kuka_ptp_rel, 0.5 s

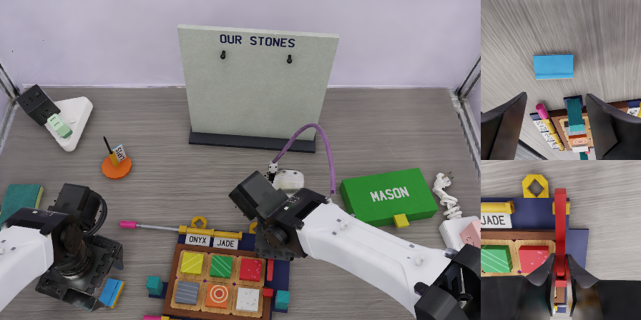R joints 42 106 75 -42 17 47, 298 -66 69, 40 -2 -92, -11 -99 -2, 10. L joints -10 86 51 -52 -5 -83, 235 243 58, 6 8 -100, 95 -30 4, 65. Camera -11 2 861, 54 -1 -84, -1 -100 1

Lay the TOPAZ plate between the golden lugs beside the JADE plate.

R: PTP_REL {A1 0.08, A2 -0.03, A3 -0.03, A4 -0.04, A5 0.25, A6 0.06}
R: GRIP(0.0)
L: PTP_REL {A1 0.15, A2 0.40, A3 -0.70, A4 1.15, A5 0.11, A6 0.02}
L: GRIP(65.5)
